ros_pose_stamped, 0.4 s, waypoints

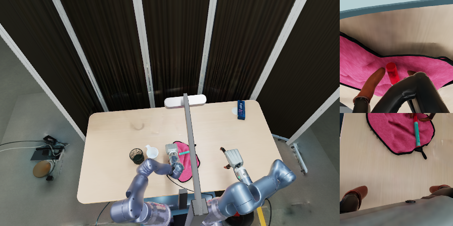R 311 -285 183, 28 43 -86, 93 9 35, 95, tips -9 77 138, -12 158 142, -21 86 87, -36 86 75, -51 88 65. L 429 2 23, -6 -47 -88, 99 4 -9, 34, tips 26 90 117, 47 121 137, 39 78 83, 51 81 67, 66 79 55. Camera -162 50 1397, 57 -2 -82, -7 -100 -3
right_pose: {position: {x: 0.3106, y: -0.2853, z: 0.1827}, orientation: {x: -0.622, y: -0.736, z: -0.265, w: 0.034}}
right_gripper: {position: 0.0948}
right_thumb: {thumb_x: -0.0089, thumb_y: 0.0766, thumb_z: 0.1375}
right_index: {index_x: -0.0123, index_y: 0.1576, index_z: 0.1423}
right_middle: {middle_x: -0.0215, middle_y: 0.0861, middle_z: 0.0875}
right_ring: {ring_x: -0.0358, ring_y: 0.0863, ring_z: 0.0748}
right_little: {little_x: -0.0509, little_y: 0.0876, little_z: 0.0648}
left_pose: {position: {x: 0.4288, y: 0.0020, z: 0.0233}, orientation: {x: 0.664, y: 0.707, z: -0.198, w: 0.141}}
left_gripper: {position: 0.0341}
left_thumb: {thumb_x: 0.0261, thumb_y: 0.0900, thumb_z: 0.1169}
left_index: {index_x: 0.0465, index_y: 0.1205, index_z: 0.1369}
left_middle: {middle_x: 0.0395, middle_y: 0.0782, middle_z: 0.0833}
left_ring: {ring_x: 0.0509, ring_y: 0.0806, ring_z: 0.0668}
left_little: {little_x: 0.0655, little_y: 0.0790, little_z: 0.0548}

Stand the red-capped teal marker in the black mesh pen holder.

right_pose: {position: {x: 0.3110, y: -0.2859, z: 0.1826}, orientation: {x: -0.620, y: -0.740, z: -0.260, w: 0.037}}
right_gripper: {position: 0.0980}
right_thumb: {thumb_x: -0.0089, thumb_y: 0.0778, thumb_z: 0.1368}
right_index: {index_x: -0.0127, index_y: 0.1563, index_z: 0.1426}
left_pose: {position: {x: 0.4266, y: 0.0011, z: 0.0202}, orientation: {x: 0.666, y: 0.705, z: -0.202, w: 0.136}}
left_gripper: {position: 0.0000}
left_thumb: {thumb_x: 0.0226, thumb_y: 0.0947, thumb_z: 0.1091}
left_index: {index_x: 0.0449, index_y: 0.1108, index_z: 0.1341}
